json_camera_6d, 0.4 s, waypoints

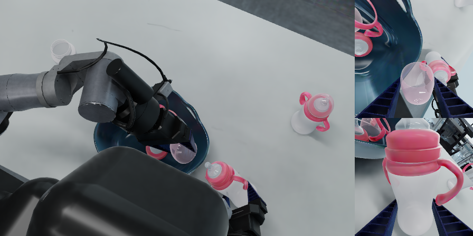R 147 175 954, 1 -66 75, 81 -44 -40, 60. L 12 73 896, 54 43 72, 83 -10 -55, 58. Camera 1037, 0 -31 -95
{"right": {"position": [0.147, 0.175, 0.954], "rotation": [-0.591, -0.608, -0.531, 0.807, -0.438, -0.397], "gripper": 0.060}, "left": {"position": [0.012, 0.073, 0.896], "rotation": [0.164, -0.895, 0.415, 0.827, -0.105, -0.552], "gripper": 0.058}}

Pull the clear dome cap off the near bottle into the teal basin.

{"right": {"position": [0.147, 0.175, 0.954], "rotation": [-0.590, -0.608, -0.531, 0.807, -0.438, -0.396], "gripper": 0.020}, "left": {"position": [-0.002, 0.079, 0.969], "rotation": [-0.004, -0.915, 0.404, 0.937, -0.144, -0.318], "gripper": 0.018}}
